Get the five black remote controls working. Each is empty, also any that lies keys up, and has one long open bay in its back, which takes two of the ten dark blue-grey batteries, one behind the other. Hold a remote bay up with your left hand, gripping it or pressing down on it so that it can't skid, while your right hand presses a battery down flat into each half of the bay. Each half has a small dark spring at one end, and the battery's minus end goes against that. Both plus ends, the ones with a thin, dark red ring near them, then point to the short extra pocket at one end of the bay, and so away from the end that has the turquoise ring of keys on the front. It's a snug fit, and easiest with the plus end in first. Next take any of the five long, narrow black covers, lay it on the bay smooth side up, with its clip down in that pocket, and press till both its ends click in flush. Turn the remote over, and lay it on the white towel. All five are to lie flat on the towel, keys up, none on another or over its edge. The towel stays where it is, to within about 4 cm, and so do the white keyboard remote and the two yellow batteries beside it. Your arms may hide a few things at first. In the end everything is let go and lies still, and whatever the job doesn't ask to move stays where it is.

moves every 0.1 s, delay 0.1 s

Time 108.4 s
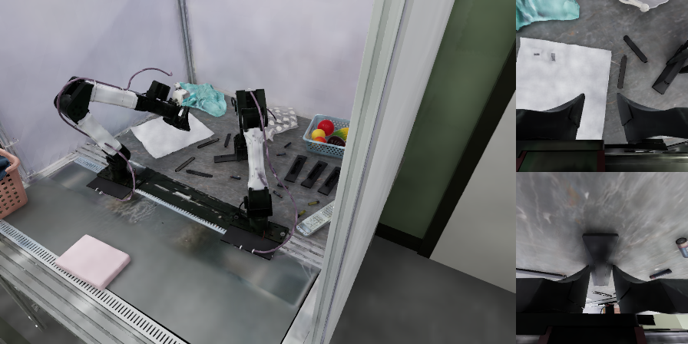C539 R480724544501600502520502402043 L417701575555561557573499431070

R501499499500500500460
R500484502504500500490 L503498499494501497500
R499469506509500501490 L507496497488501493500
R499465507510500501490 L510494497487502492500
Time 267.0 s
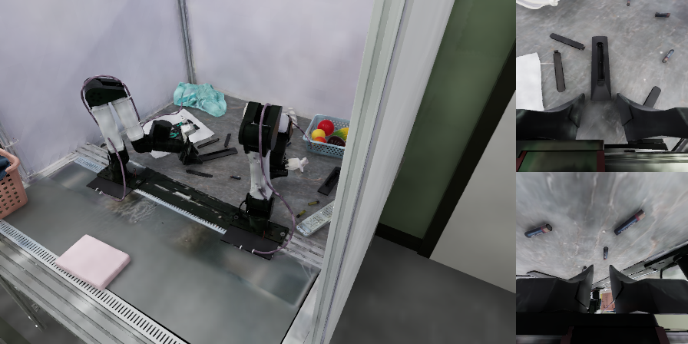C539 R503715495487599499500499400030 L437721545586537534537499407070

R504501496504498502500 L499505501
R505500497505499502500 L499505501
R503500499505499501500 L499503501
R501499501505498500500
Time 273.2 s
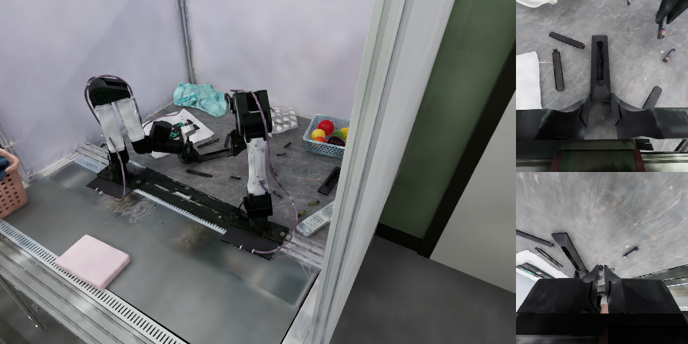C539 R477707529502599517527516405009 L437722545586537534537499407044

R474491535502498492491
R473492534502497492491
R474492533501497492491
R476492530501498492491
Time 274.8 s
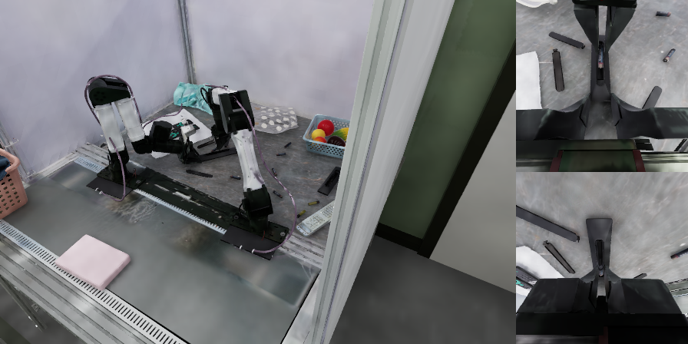C539 R459715549513598511538505408009 L437722545586537534537499407044

R499493503502501498491
R499492503502501498491
R499492503503501498491
R499492503503501498491
R499492503503501498491
R499492503502501498491
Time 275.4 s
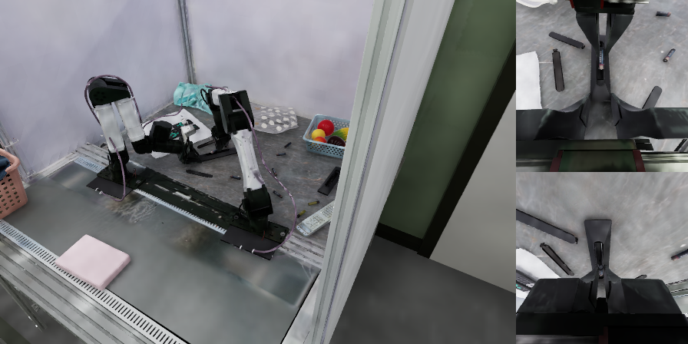C539 R460716549514598511538505408009 L437722545586537534537499407044

R499492503
R499494502
hold
R501502498
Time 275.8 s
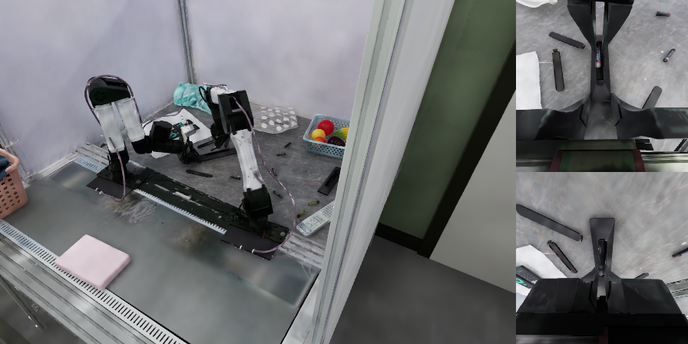C539 R459714551515598513537506407009 L437722545586537534537499407044

R501502498
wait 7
R500505499
R500508498498500499491
R500511498
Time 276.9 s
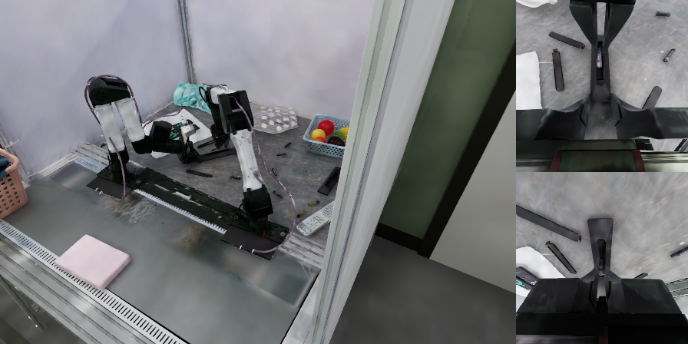C539 R459714550516598512537505407009 L437722545586537534537499407044

R500512499498500499491
R500510499
R500511499498500499491
R500511499
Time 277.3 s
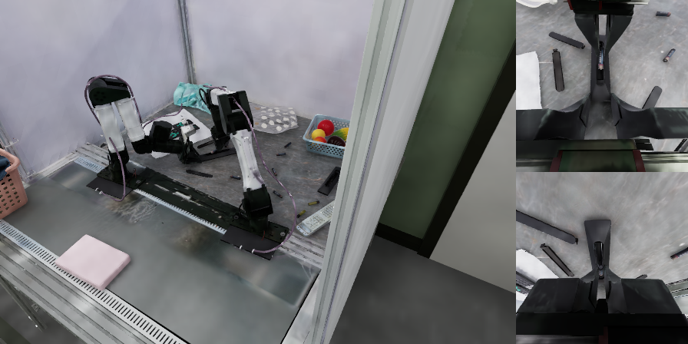C539 R460716549517598510537503407009 L437722545586537534537499407044

R500511500498500499491
R500508500
R500506500
R500504499
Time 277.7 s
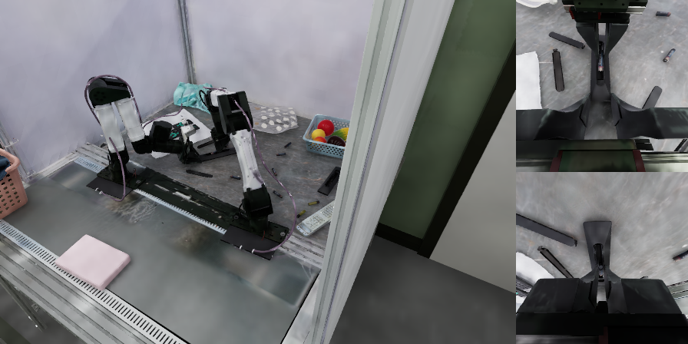C539 R459718550517598509537502407009 L437722545586537534537499407044

R500503499
R500503499
R500502499
hold
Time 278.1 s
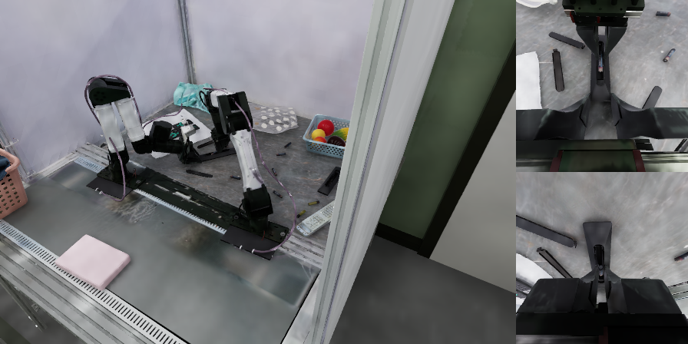C539 R459719550517598509536502407009 L437722545586537534537499407044

hold
R500499498
R501499499
R501499498
R500499499
R500499499
R500499499
hold
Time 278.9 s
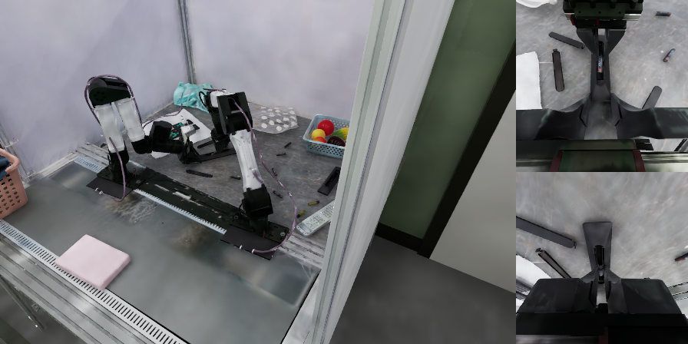C539 R459719550518598509536502407009 L437722545586537534537499407044

hold
R497499498500498500491
R494499497
R492499496500497501491
R489499495500497501491
R491499496
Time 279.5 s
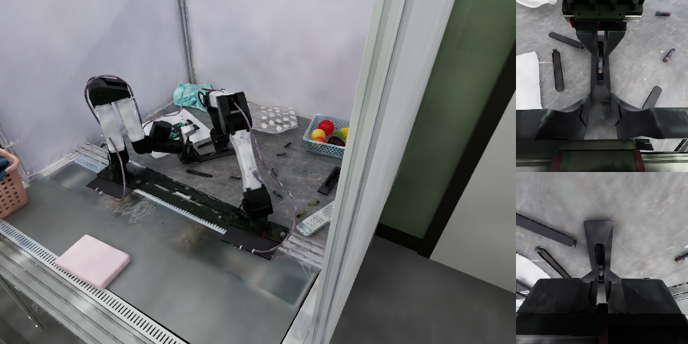C539 R458719549518598509538502408009 L437722545586537534537499407044

R490499496500498501491
R490500496500498502491
R491500496
R493500497
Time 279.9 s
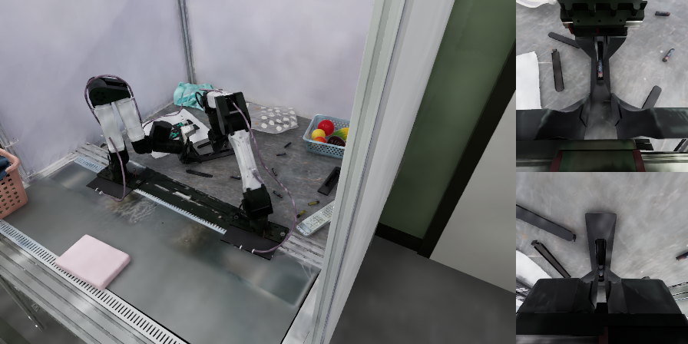C539 R457719549518598510540502409009 L437722545586537534537499407044

R495500497
R496500498
R496500498
R496500498
R496500498
R497500498
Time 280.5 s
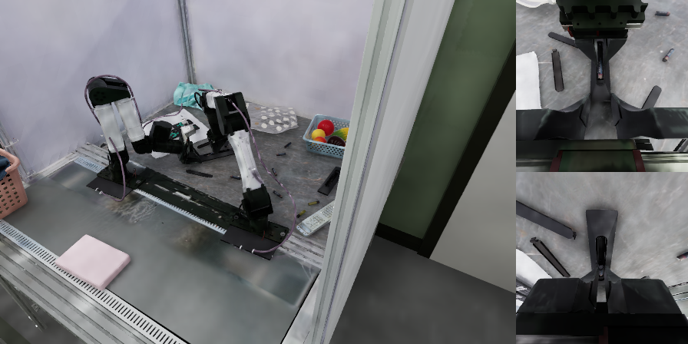C539 R456719548518598510541502409009 L437722545586537534537499407044

R497500498
R498500498
R498500499
hold
hold
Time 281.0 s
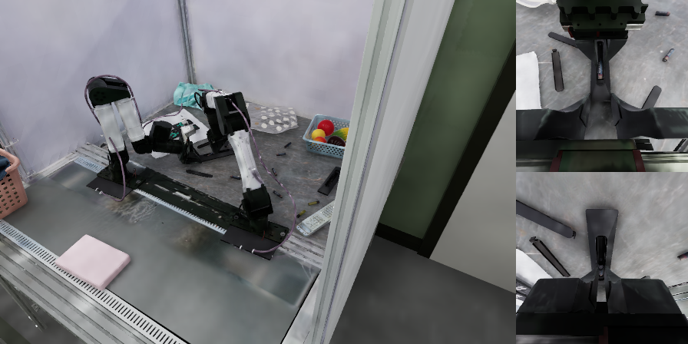C539 R456719548518598510541502409009 L437722545586537534537499407044

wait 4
R499499499500500500514
R499499499500500500511
R499499499500500500510
hold
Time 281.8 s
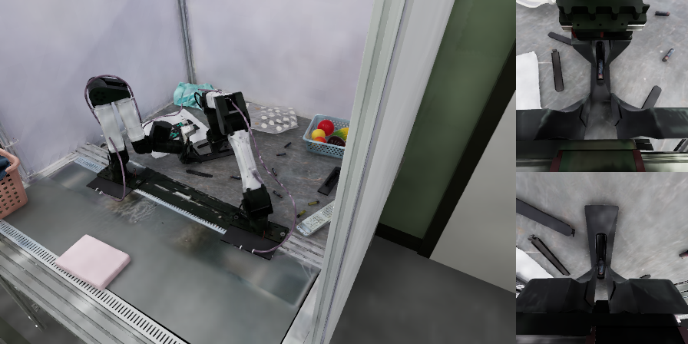C539 R454719547516598509541502409017 L437722545587537534537499407044

R504499503
R505499505
R505499506
R504486509505500500500
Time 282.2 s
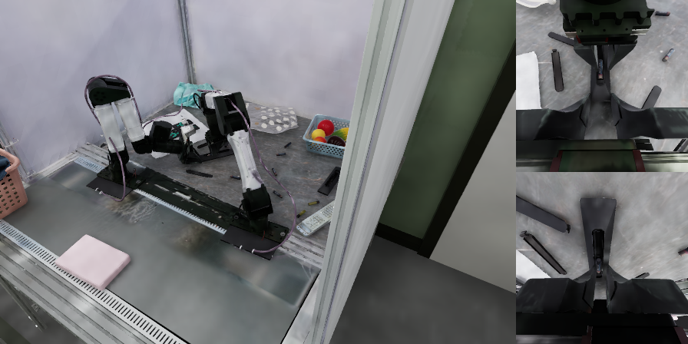C539 R454720546515599508542501409019 L437722545587537534537499407044

R503472511508500501500
R502473510508501501500
R502474510508500501500
R502477510507501501500
R502482509506501501500
R502486508505501501480
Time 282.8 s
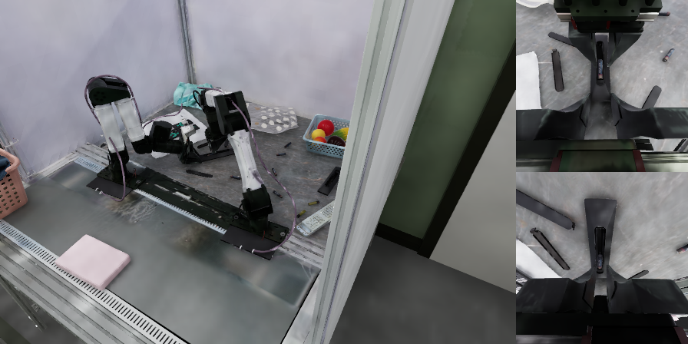C539 R454716547515598511542504409019 L437722545586537534537499407044

R502486508505501500480
R502487508505500500488
R501489507504500501500
R500492506503500501500
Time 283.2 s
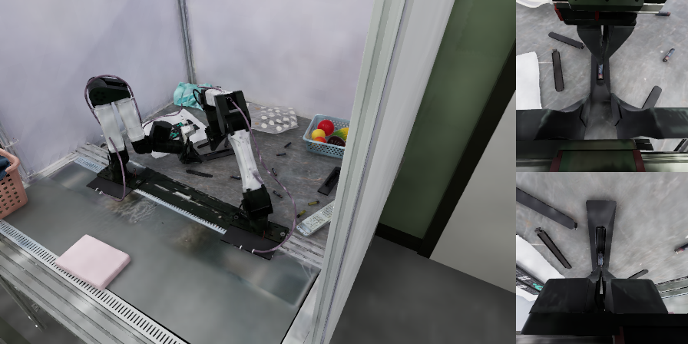C539 R454715547515598512542505409000 L437722545586537534537499407044

R499496505
R501502504
R503507502499501500500
R504509501
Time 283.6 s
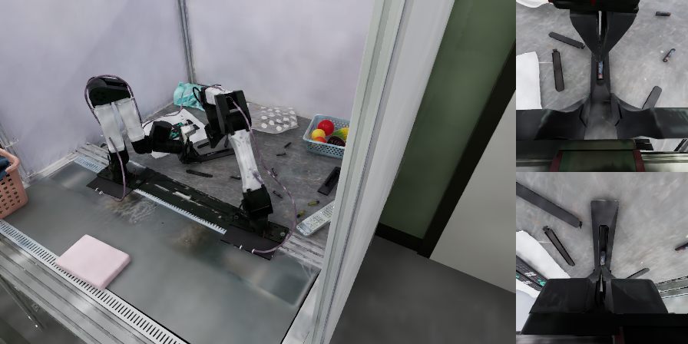C539 R454713548514598515542508409000 L437722545586537534537499407044

R505512500498502499500
R505515500497502499500
R505517499496502498500
R505517498496501499500
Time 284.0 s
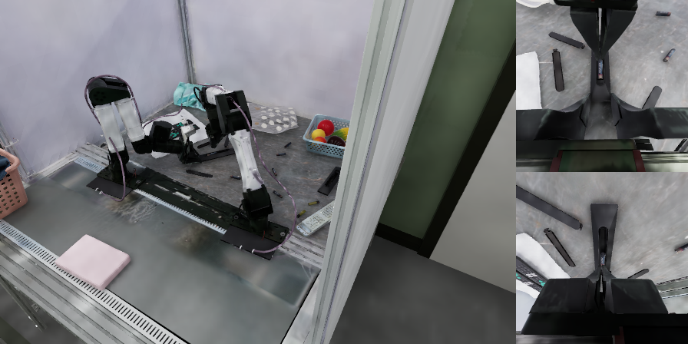C539 R454713549515598515541508409000 L437722545586537534537499407044

R504517499496501499500
R503516499497501499500
R502517498496501499500
R502517498496501499500
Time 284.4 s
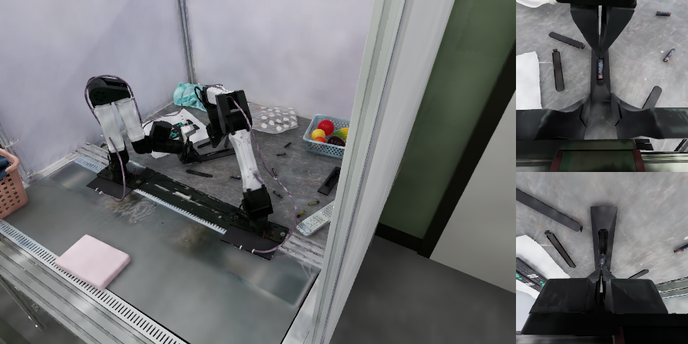C539 R455713549515598515540508409000 L437722545586537534537499407044

R502517497496501499500
R502516497496501499500
R502515497497501499500
R501512498
R500507498
R500504498
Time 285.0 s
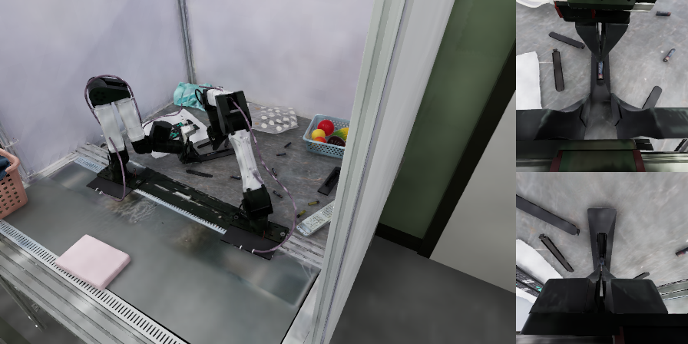C539 R456716549516598512540505409000 L437722545586537534537499407044

R500502497
R500501498
hold
hold
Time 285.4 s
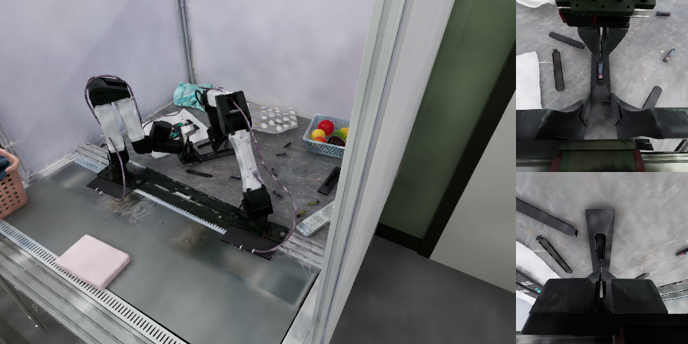C539 R456717548516598512540505408000 L437722545586537534537499407044

hold
R501499501
R503499503
R503499504
R502499504
R501499503
R499498503
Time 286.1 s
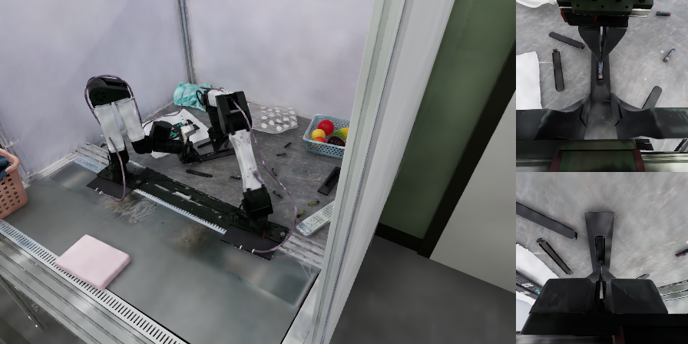C539 R457717549516598511539504408000 L437722545586537534537499407044

R499496504
R499496503
R499496503
R498496504
R499497504
R499497503
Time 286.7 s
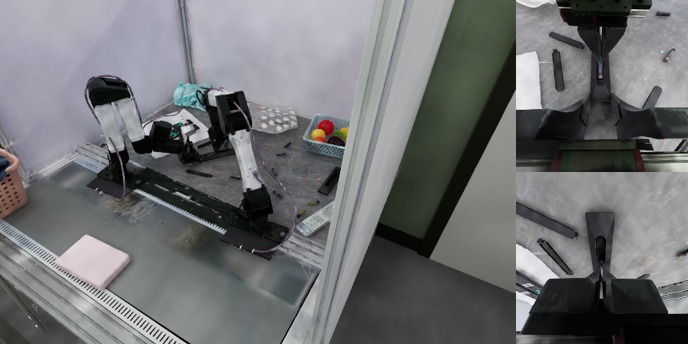C539 R457717549516598512539505408000 L437722545586537534537499407044

hold
hold
hold
R500505499498500499500
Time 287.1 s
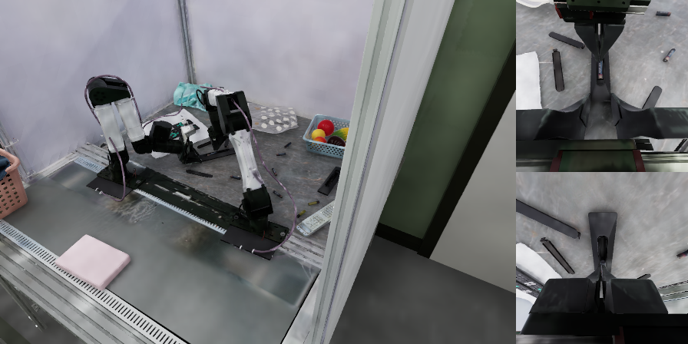C539 R456716550516598512539505408000 L437722545586537534537499407044

R500511498497500499500
R501515496496500498500
R502516493495500498500
R502513494496500498500
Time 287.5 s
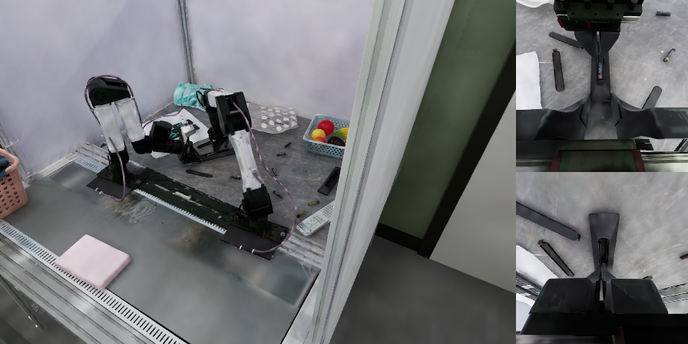C539 R456718550516598511539504408000 L437722545586537534537499407044

R503514493495500498500
R503516492494500498500
R504518490493500497500
R504519490493500497500
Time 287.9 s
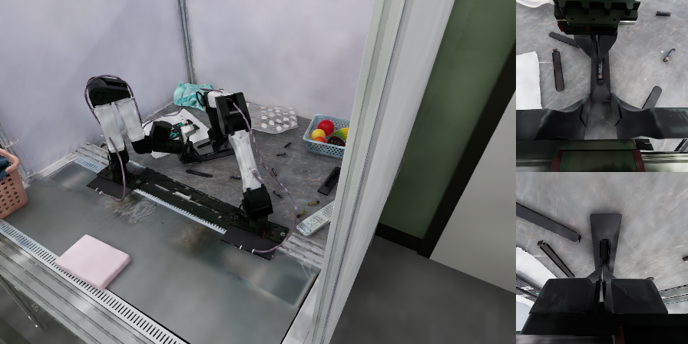C539 R456719551516598511539504408000 L437722545586537534537499407044

R504519489494500497500
R504519490494500498500
R504519490494500498500
R504519489494500498500
R504519490494500498500
R504519490494500497500
R504518490494500497500
R504518490495500497500
R504518490495500497500
R504518490494500497500
R504518490494500497500
R504518490494500497500
R504518490495500497500
R500500500500500500500
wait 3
R499489501503500501500
R498477503506500502500
R499479501505500502500
R501481498503500501500
R501484496
R501487495502500501500
R501489495501500500500
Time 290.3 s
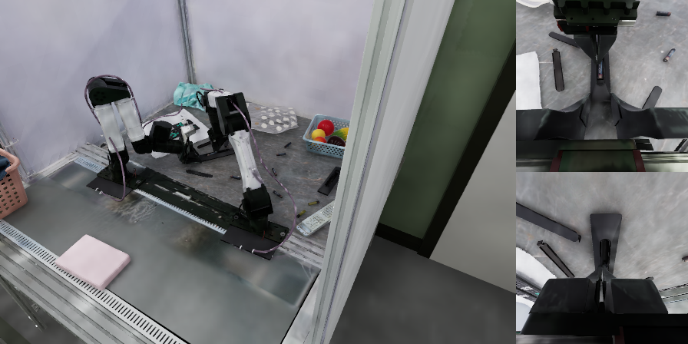C539 R456719551516598511540504408000 L437722545586537534537499407044

R501490495
R501489495
R502489495
R502489495
R501489495
R501489495
R501489495
R501490495
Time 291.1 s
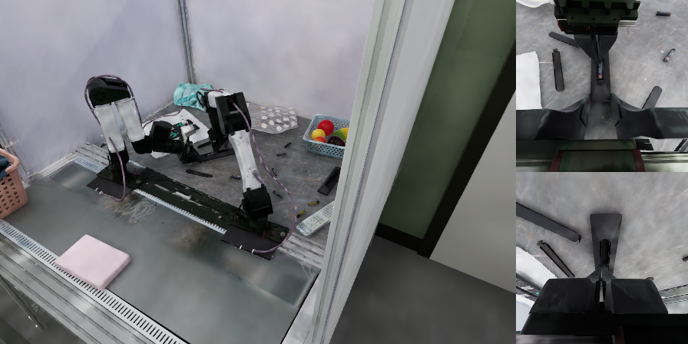C539 R456719551516598511540504408000 L437722545586537534537499407044

R502490495
R501491496
R501492497
R500495500
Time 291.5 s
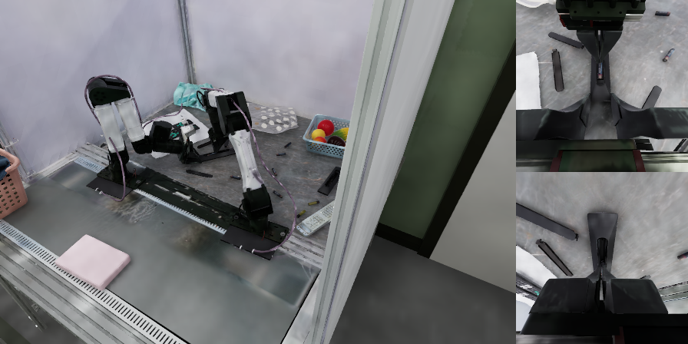C539 R457718549516598510540503408000 L437722545586537534537499407044

R498497505
R498498507503500501500
R498498507503500501500
R498498507503500501500
R497498506503500501500
R498498506503500501500
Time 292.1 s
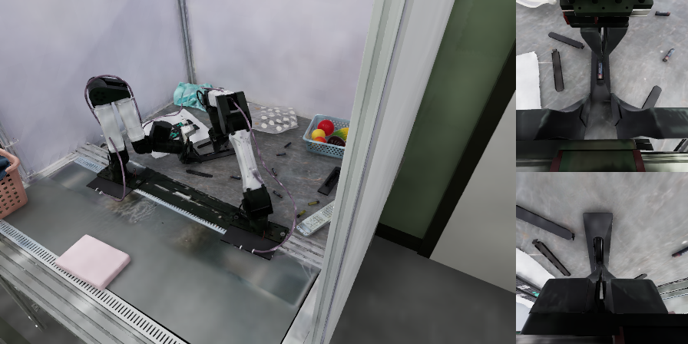C539 R457717548517598509540502408000 L437722545586537534537499407044

R498498505
R499498504
R499499502
hold
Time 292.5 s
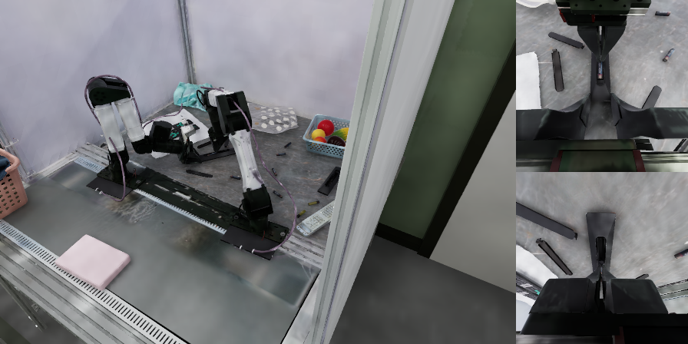C539 R457717549516598510540503408000 L437722545586537534537499407044

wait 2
R501505499499500500500
R501510498498500499500
R502513497497500499500
R502516495496500498500
R502519495495500498500
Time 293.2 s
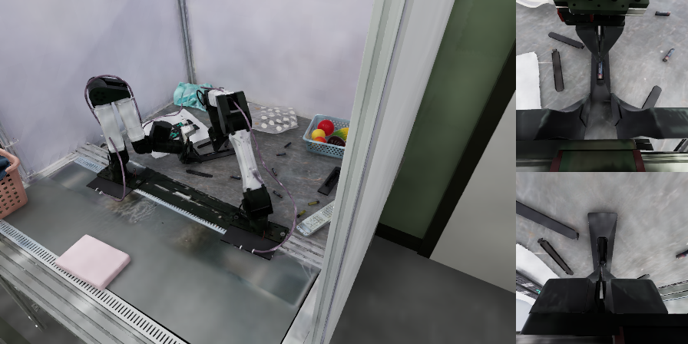C539 R457717549516598511540504408000 L437722545586537534537499407044

R502522494494500498500
R503524493493500498500
R503527493493500497500
R503528493492500497500
R502527493493500497500
R503525494493500498500
R502522495494500498500
R502522495494500498500
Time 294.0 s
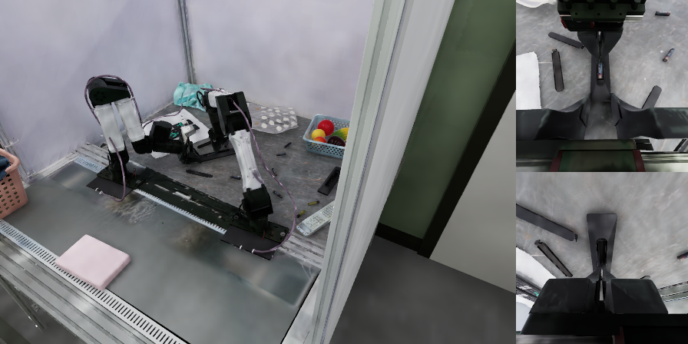C539 R457719549516598510540503408000 L437722545586537534537499407044

R501522495494500498500
R501521495495500498500
R502518494495500498500
R502515494496500499500
R503515494496500499500
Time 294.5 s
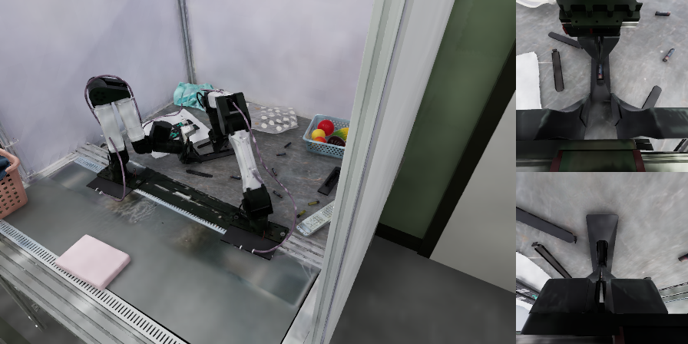C539 R457720549517598509540502408000 L437722545586537534537499407044

R502515494496500499500
R502515494496500499500
R502515493496500499500
R502515493496500499500
R502515493496500499500
R502515492495500498500
R502515492495500498500
R502515493496500499500
R502515494496500499500
R501498497500500500500
R500480499504500502500
R508473497504494503500
R515466495504488504500
R525464490501481504500
R532463488500476505500
R533464487499473506500
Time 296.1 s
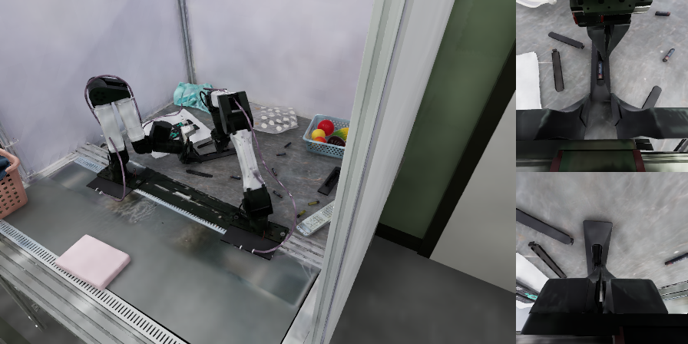C539 R462718548516598509548500412000 L437722545586537534537499407044

R533466483498470506500
R530469483497468506500
R530471480496467506500
R531473479496467506500
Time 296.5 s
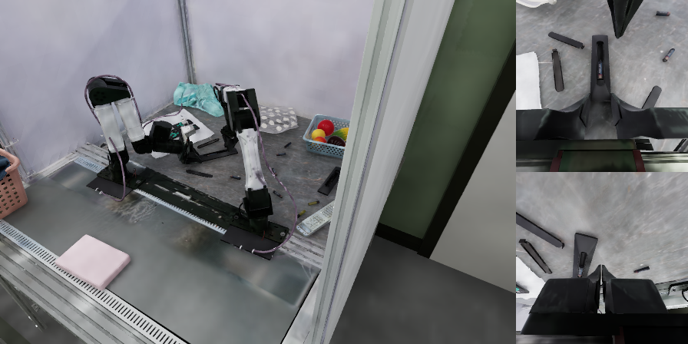C539 R473714545511599507567498426000 L437722545586537534537499407044

R532475477495468505500
R532476477496468505531
R532478477496468505531
R532481477496467506526
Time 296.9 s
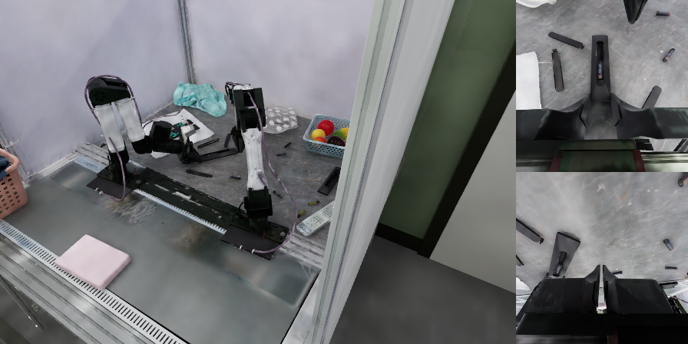C539 R485712540507600501585495447016 L437722545586537534537499407044

R532483477496468506500
R532486478496468506500
R532488478496468506500
R531490480496468506500
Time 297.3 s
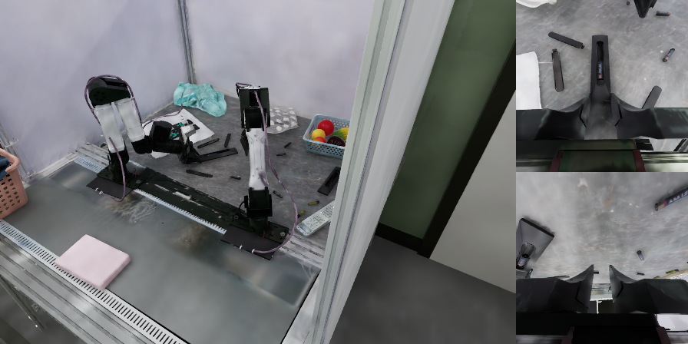C539 R496713535504600494596494472030 L437722545586537534537499407044

R531492480497468505500
R530492482497469505500
R526492484498472505500
R522490490500476505500
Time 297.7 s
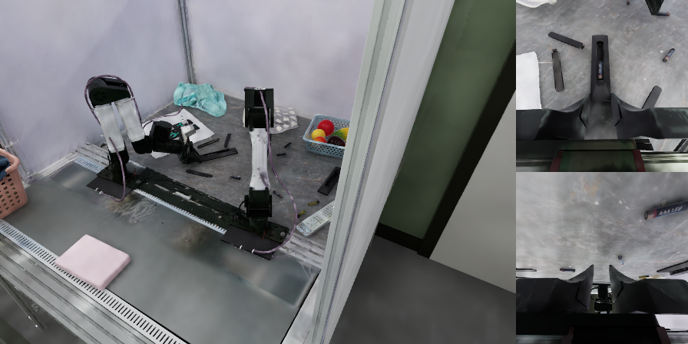C539 R506716529503599486600497499030 L437722545586537534537499407044

R514488493502483504500
R511488494503486503500
R510489496503488503500
R511488496503489502500
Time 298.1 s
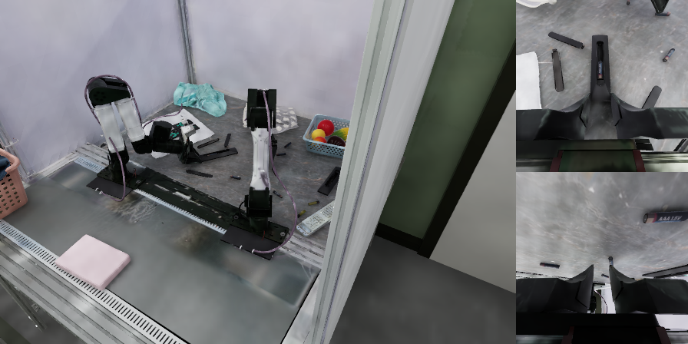C539 R511718526502598482599501515030 L437722545586537534537499407044

R511487498504490502500
R511488497504491502500
R509488496503491502500
R509488497504492501500
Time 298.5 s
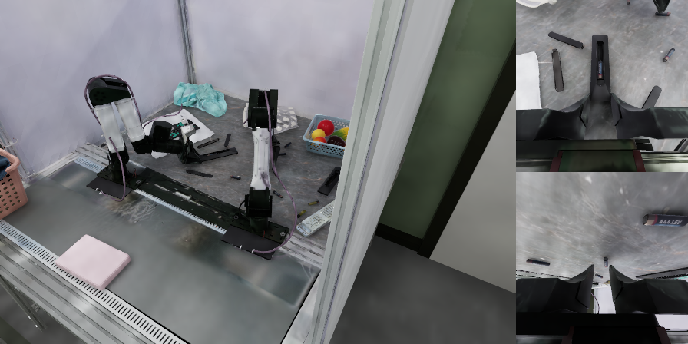C539 R514718525502598481597503524030 L437722545586537534537499407044

R507487498504493501500
R505486499504495501500
R503485500505497501500
R501485500505498501500
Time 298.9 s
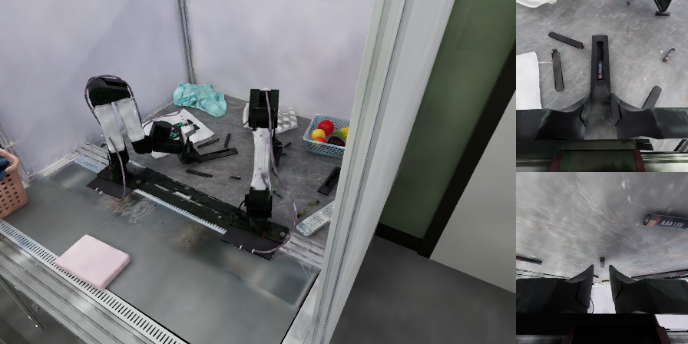C539 R516719525503598480596503529030 L437722545586537534537499407044

R501485501505499501500
R501485500505499501500
R500485501505500501500
R500488500504500501500
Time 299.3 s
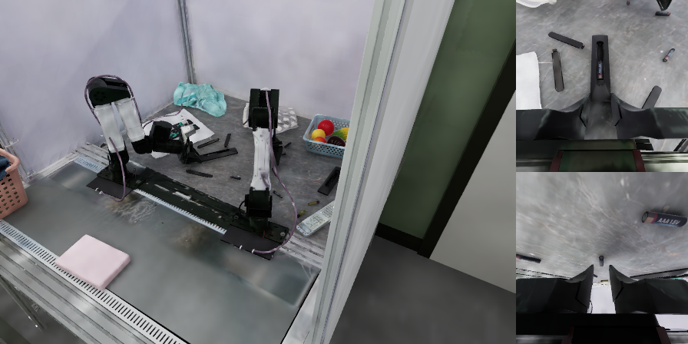C539 R516718525503598481595503530030 L437722545586537534537499407044

R499494501
R498501499
R498504498
R499504498
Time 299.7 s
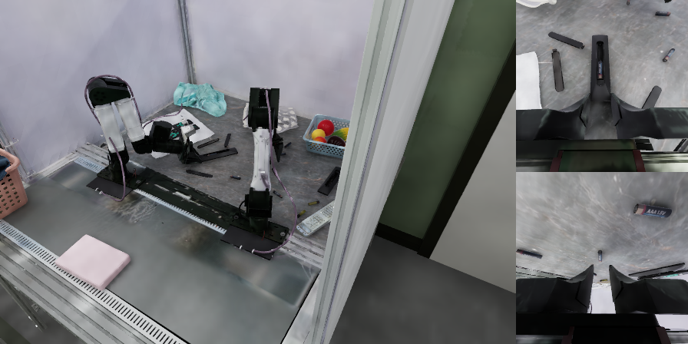C539 R517714525503599486595501530030 L437722545586537534537499407044

R499504500
R499503500
R499503500
R499503500
R499503500
R499503500
R500503500
R500510499
R500516498
